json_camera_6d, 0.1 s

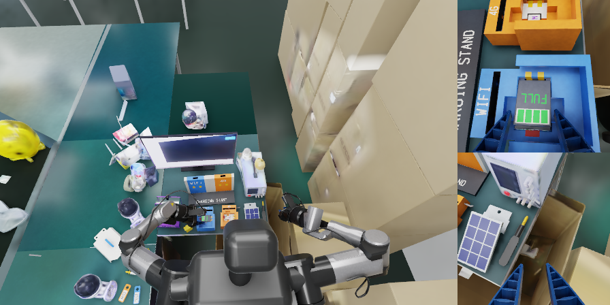R 293 312 1325, -27 3 96, 88 -39 26, 26. L -155 383 1422, 63 33 71, 10 87 -49, 48. Camera 1450, 0 -55 -83
{"right": {"position": [0.293, 0.312, 1.325], "rotation": [-0.386, -0.919, -0.080, 0.882, -0.393, 0.260], "gripper": 0.026}, "left": {"position": [-0.155, 0.383, 1.422], "rotation": [0.773, -0.378, -0.510, 0.100, 0.866, -0.490], "gripper": 0.048}}

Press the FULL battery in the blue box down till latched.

{"right": {"position": [0.293, 0.312, 1.325], "rotation": [-0.386, -0.919, -0.080, 0.882, -0.393, 0.261], "gripper": 0.026}, "left": {"position": [-0.155, 0.383, 1.422], "rotation": [0.773, -0.379, -0.509, 0.101, 0.865, -0.491], "gripper": 0.056}}
